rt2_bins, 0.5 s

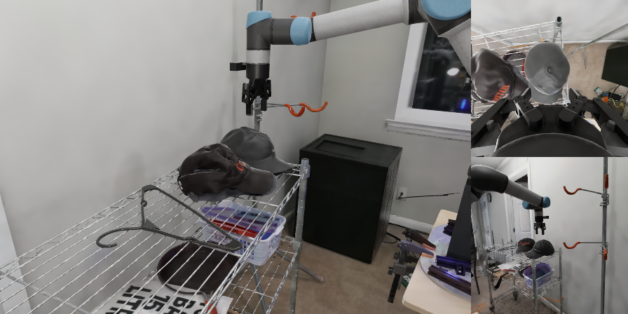R 661 350 188, 0 0 -100, 9 -100 0, 85. Camera 38 1210 406, 60 -72 -34, -77 -64 0

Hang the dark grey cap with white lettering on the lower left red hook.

0 132 128 126 129 129 128 120
